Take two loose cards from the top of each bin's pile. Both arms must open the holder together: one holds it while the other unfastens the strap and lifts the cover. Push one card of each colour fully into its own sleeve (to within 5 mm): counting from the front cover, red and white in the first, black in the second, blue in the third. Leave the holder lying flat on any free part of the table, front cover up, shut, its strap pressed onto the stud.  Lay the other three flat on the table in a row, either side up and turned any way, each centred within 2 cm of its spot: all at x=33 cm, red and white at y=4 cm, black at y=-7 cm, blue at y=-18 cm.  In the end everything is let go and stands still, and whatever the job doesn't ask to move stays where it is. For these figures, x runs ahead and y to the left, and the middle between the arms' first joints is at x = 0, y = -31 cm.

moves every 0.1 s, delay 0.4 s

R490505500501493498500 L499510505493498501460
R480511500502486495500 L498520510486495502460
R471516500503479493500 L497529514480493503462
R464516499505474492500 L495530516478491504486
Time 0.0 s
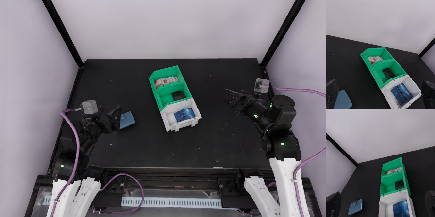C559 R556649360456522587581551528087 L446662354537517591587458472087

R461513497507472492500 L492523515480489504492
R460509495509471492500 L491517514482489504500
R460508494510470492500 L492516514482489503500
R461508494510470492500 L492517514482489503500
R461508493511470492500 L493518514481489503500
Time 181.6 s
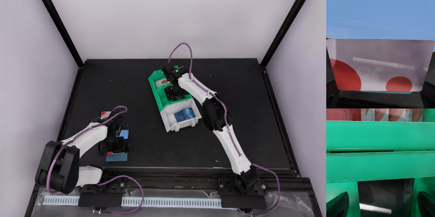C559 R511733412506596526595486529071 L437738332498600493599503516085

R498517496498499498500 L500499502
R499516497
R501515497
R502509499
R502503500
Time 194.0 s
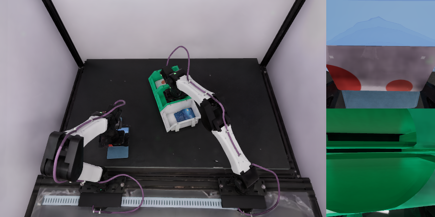C559 R510738411508597525594485530071 L437738342501600498600500505085

L500499502
L500499502
L500499502
L501499501
L501499502
L500499502
L500499502
hold
hold
hold
hold
L500500499500500500504
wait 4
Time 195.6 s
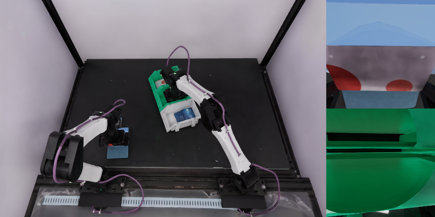C559 R510738411508597525594485530071 L437738342500600498600500505085

hold
hold
hold
L500496499
L500492499
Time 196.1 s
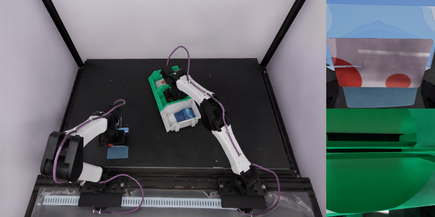C559 R510738411508597525594485530071 L437738342500600498600500505086

L500489502
L499487506
L499489511
L498493513
L497497512
L496501509497500501500
L496501507
L496501506
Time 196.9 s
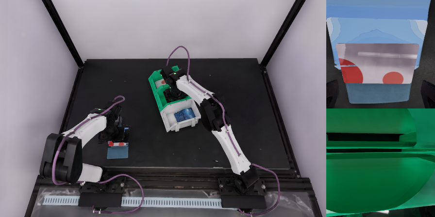C559 R510738411508597525594485530071 L437733346501600501600499505086

L496500507
L496500508499502501500
L496501507
L496502504498524501500
L496503501498546501500
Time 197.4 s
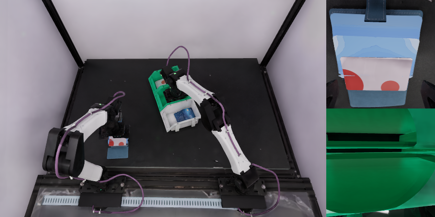C559 R510738411508597525594485530071 L437732350501600501600499506086

L496503500498565501500
L497503499498576501500
L497503499498581501500
L497503499498583501500
L497503499498585501500
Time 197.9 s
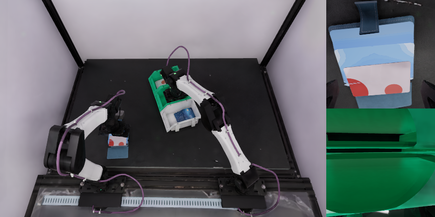C559 R510738411508597525594485530071 L437732352501600502599500485086

L497503499498585501500
L498503499498563500500
L498503499498540500500
L498503498498521499500
L498503498498511499500
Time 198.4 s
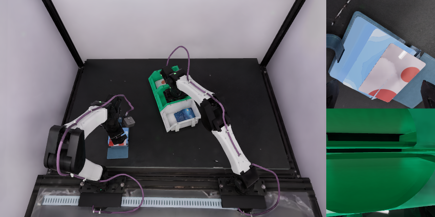C559 R510738411508597525594485530071 L437732351501600501548500412086

L498503498498506499500
L499503498498504499500
L499503498498502499500
L500502498
L501502498
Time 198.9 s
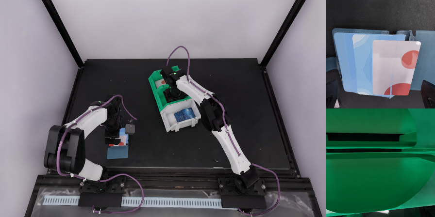C559 R510738411508597525594485530071 L436732351500600501508500400086

L502501499
L502500499
L502500499
hold
hold
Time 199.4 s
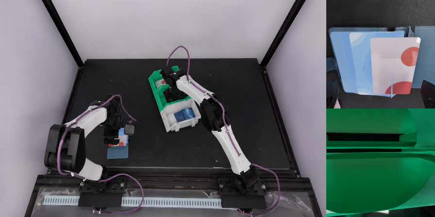C559 R510738411508597525594485530071 L436732351500600499504499400086

hold
hold
hold
L500503499
L500506499
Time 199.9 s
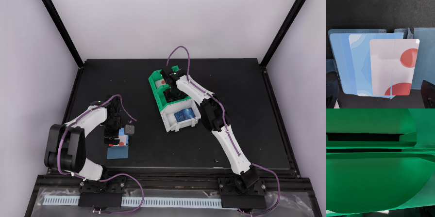C559 R510738411508597525594485530071 L436732351501600499504499400086

L499509498501499500500
L499512497502499500500
L499514496
L499515495
L499511497
L499508499
L499507498
L499506498
L499506497
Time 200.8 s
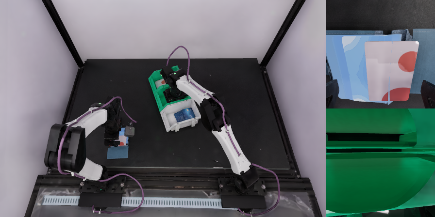C559 R510738411508597525594485530071 L436735350501600499504499400086

L499506496
L499505497
L499503499
hold
hold
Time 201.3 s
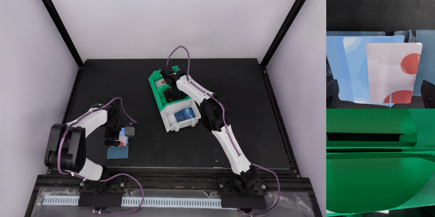C559 R510738411508597525594485530071 L436736350501600500505500400086

hold
hold
hold
L499501500
L499503500
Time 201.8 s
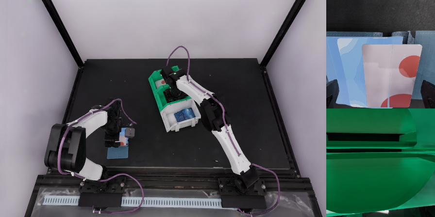C559 R510738411508597525594485530071 L436737349501600500505500400086

L499505501
L500506502
L500505502
L500504501
L500504500
L500504499
L500504499
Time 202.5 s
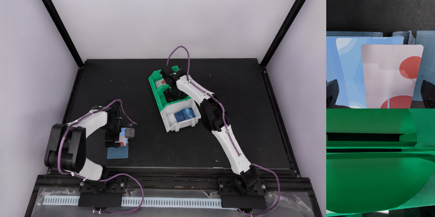C559 R510738411508597525594485530071 L436738350501600501505501400086

L500504499
L500503499
hold
hold
L500501501500500501493
L500500502500500501493
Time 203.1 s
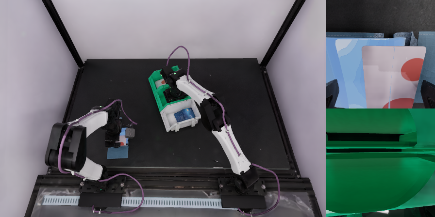C559 R510738411508597525594485530071 L436738350501600501505500400086

L499500504500500501486
L500500503500501501491
L500500503500501501486
L500500502499501500491
L500500501499501500485
L500499500498501500491
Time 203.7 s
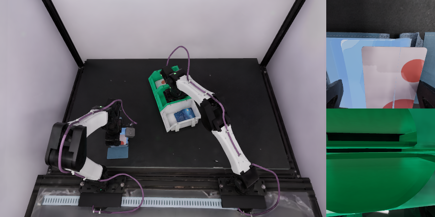C559 R510738411508597525594485530071 L436739351501600502506502400074

L500499498498501500494
L499499497
L499499497
L500499497
L499499497
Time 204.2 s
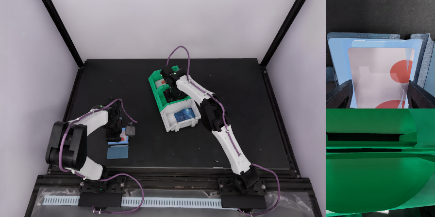C559 R510738411508597525594485530071 L436739353501600505506505400056

L499499497
L499499497
L500499497
L500499497
L499499497
L499499500502501500500
L499498503507501501500
L499497502511501501500
L499497500513501501500
L499497499513500502500
L499497500513500502500
L499497497512500502500
L499498494511500502500
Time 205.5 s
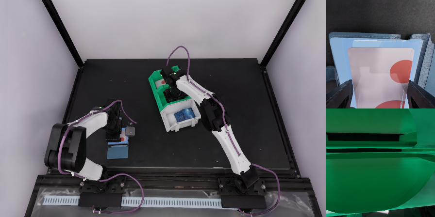C559 R510738411508597525594485530071 L436739353502600509506509401056

L499499493507500502500
L499500492502500502500
L499502490
L499504486
L499505484
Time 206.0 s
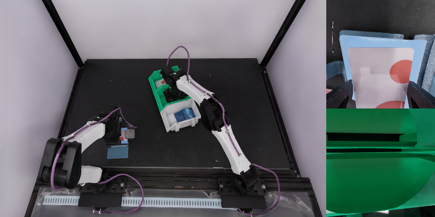C559 R510738411508597525594485530071 L436738354501597526506526404056

L499506481
L499506481496500501500
L499507482495500501500
L499507482494500501513
L499507483494500501513
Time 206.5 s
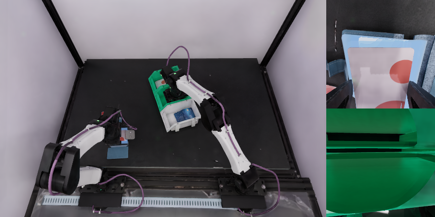C559 R510738411508597525594485530071 L436737354501595530506530405056

L499506485495501501509
L501501492
L501499497
L501498500
L501492501
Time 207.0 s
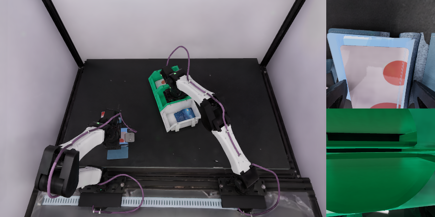C559 R510738411508597525594485530071 L435739350500596527506527404068

L501488501
L501484501
L501482502
L501483506494500500500
L502484510488499499500
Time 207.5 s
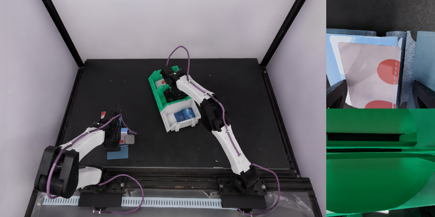C559 R510738411508597525594485530071 L435739348499597524505524403068

L502487512481499498500
L502491508478500497500
L500493503476500497500
L501493500475501497500
L501493499474501496500
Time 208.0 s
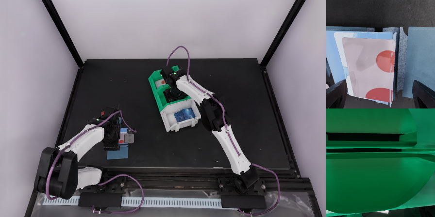C559 R510738411508597525594485530071 L435735347499599517505517402068

L500492498473501496500
L500492497473501496500
L500491496473501496500
L500494494480501496500
L500496492486501496500
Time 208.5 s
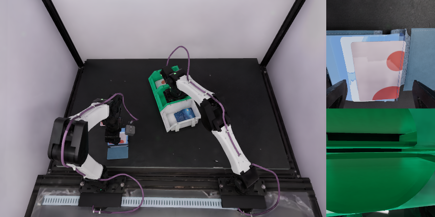C559 R510738411508597525594485530071 L436734350499599488507488401068

L500498492492501497500
L500499495495501497500
L500500498497501497500
L500499498497501497500
L500499498497501497500
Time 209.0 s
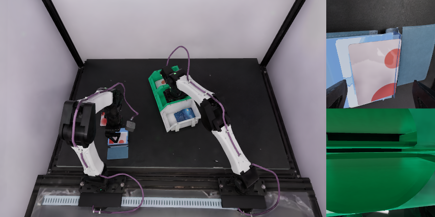C559 R510738411508597525594485530071 L436734349500594465507465407068

L500499498497500497500
L500499498497500497500
L500499499497500497500
hold
L500498500
L500498500
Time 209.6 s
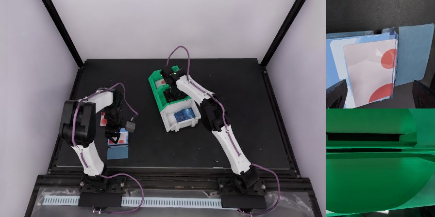C559 R510738411508597525594485530071 L436734348500593463506463407068

hold
hold
hold
hold
hold
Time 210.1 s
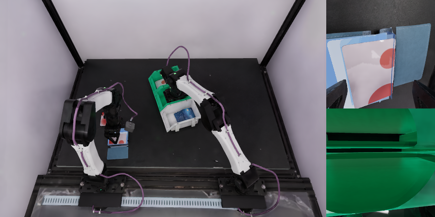C559 R510738411508597525594485530071 L436734348503592461505461408068

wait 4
L500501502
L500502503
L500502500
L500502498
L500502495
L500501493
L501500491
L501499489
L501497487
L501495486
L501496488
L501498489
L501500490
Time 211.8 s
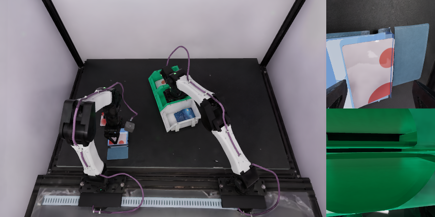C559 R510738411508597525594485530071 L436734347503592461505461408068

L501500490
L501500490
L501500490
L501500492
L502500495
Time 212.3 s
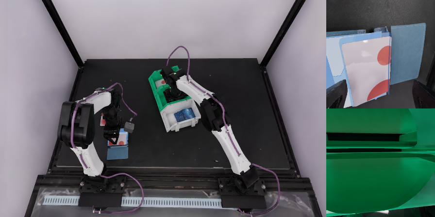C559 R510738411508597525594485530071 L436733346503592462505462408068

L501500498
hold
hold
hold
hold
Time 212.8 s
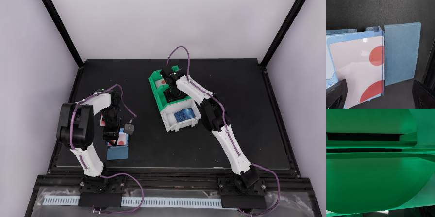C559 R510738411508597525594485530071 L435733344503592461505461408068

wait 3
L500499505
L500498509
L500498509
L500499513
L500500514
L499501514
L499503512
L499505509
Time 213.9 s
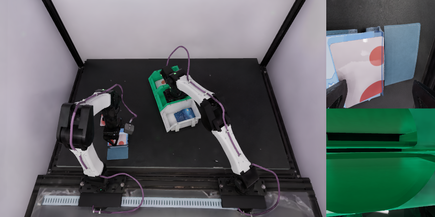C559 R510738411508597525594485530071 L436732344503592461506461408068

L499506508
L499507507
L499506508
L499506508
L499506508
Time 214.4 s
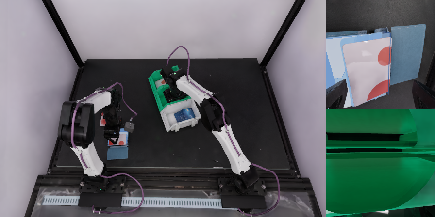C559 R510738411508597525594485530071 L436732347503592461506461408068

L499506508
L499505508
L499505508
L499504507
L499503506
L499501504
L499500504
